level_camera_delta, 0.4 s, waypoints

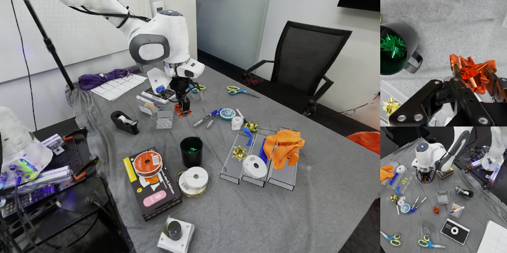R -49 457 602, 3 100 0, -31 0 95, 34. Camera 617, -3 67 74, 100 5 0

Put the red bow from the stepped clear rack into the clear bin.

R389508600499453503466
